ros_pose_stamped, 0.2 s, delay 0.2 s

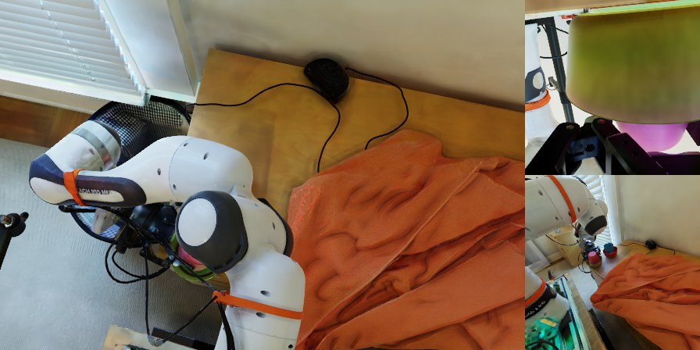R 293 162 84, -29 -95 5, 95 -29 10, 63. Camera 196 6 1338, 22 7 -97, 30 -95 0
pose: {position: {x: 0.2930, y: 0.1618, z: 0.0845}, orientation: {x: 0.575, y: 0.380, z: -0.559, w: 0.460}}
gripper: {position: 0.0628}

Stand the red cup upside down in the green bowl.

pose: {position: {x: 0.2918, y: 0.1629, z: 0.0735}, orientation: {x: 0.581, y: 0.374, z: -0.557, w: 0.461}}
gripper: {position: 0.0802}
